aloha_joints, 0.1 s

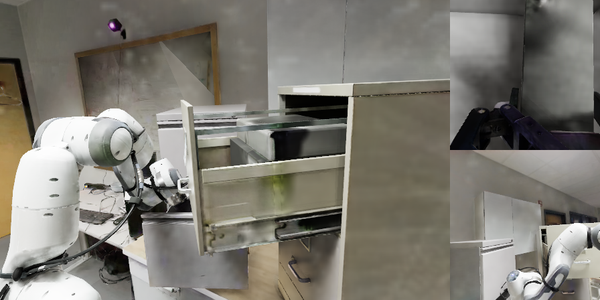R joints 7 13 8 -123 -40 135 -74, 581 74 199, 21 -38 -90, -88 -47 0, 77. Camera -166 -561 772, 81 54 -23, 55 -84 -5
[0.128, 0.231, 0.131, -2.154, -0.704, 2.361, -1.291, 0.88]

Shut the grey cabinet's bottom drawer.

[0.129, 0.207, 0.136, -2.147, -0.684, 2.334, -1.315, 0.88]
